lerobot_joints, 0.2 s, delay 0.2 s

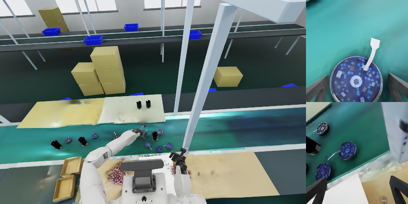R joints 25 2 -6 130 -43 -47 -29, 443 -244 103, 78 1 -62, -32 -86 -41, 89. L joints 61 29 -88 -67 79 37 -10, 737 69 -2, 45 -28 -85, -54 -84 -1, 84. Camera -47 -53 1291, 70 -1 -71, -4 -100 -4
{"right_j1.pos": 25.0, "right_j2.pos": 2.4, "right_j3.pos": -5.6, "right_j4.pos": 129.6, "right_j5.pos": -42.6, "right_j6.pos": -47.1, "right_j7.pos": -28.6, "right_grip.pos": 99, "left_j1.pos": 60.7, "left_j2.pos": 29.4, "left_j3.pos": -88.3, "left_j4.pos": -66.8, "left_j5.pos": 78.7, "left_j6.pos": 36.5, "left_j7.pos": -9.5, "left_grip.pos": 93}

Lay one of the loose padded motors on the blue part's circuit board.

{"right_j1.pos": 25.0, "right_j2.pos": 2.4, "right_j3.pos": -5.6, "right_j4.pos": 129.6, "right_j5.pos": -42.6, "right_j6.pos": -47.1, "right_j7.pos": -28.6, "right_grip.pos": 99, "left_j1.pos": 61.0, "left_j2.pos": 29.6, "left_j3.pos": -88.1, "left_j4.pos": -67.0, "left_j5.pos": 79.0, "left_j6.pos": 36.8, "left_j7.pos": -9.8, "left_grip.pos": 94}
